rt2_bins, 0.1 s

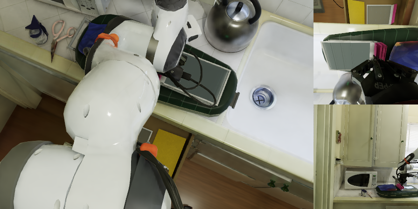R 563 -63 125, 0 0 -100, 28 96 0, 3. Camera 171 -82 997, 28 3 -96, 12 -99 0

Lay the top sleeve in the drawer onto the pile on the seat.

0 128 128 128 128 128 128 254
